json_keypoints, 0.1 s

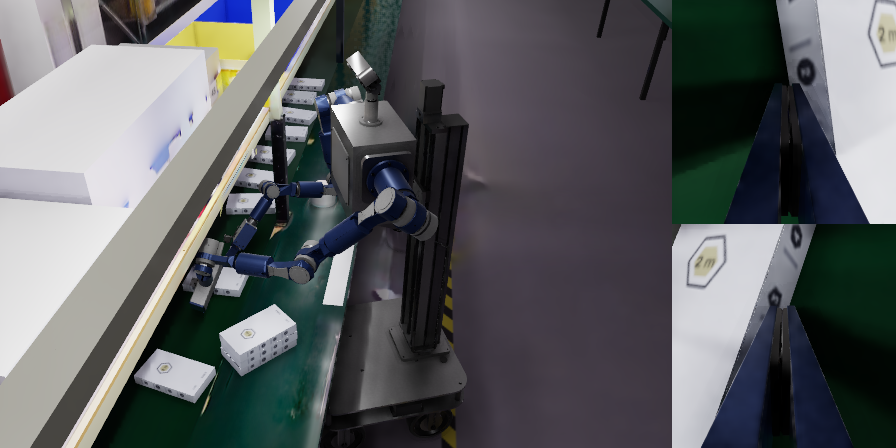R 525 -133 20, 65 35 -68, -2 -88 -47, 0. L 580 -3 16, 0 -61 -79, -47 -70 54, 0. Base. Camera 514 1540 1305, -18 -80 -56, -97 22 0
{"right": {"points": [447.0, -174.4, 101.3, 524.8, -123.9, 24.5, 524.4, -141.5, 15.1]}, "left": {"points": [579.5, 71.0, 110.6, 575.4, -9.7, 21.3, 584.8, 4.3, 10.5]}, "base": [0.0, 0.0, 0.000]}

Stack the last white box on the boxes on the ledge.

{"right": {"points": [448.6, -170.0, 100.8, 526.5, -119.9, 23.8, 526.1, -137.6, 14.5]}, "left": {"points": [578.9, 65.9, 112.7, 575.6, -14.5, 23.1, 585.0, -0.5, 12.4]}}
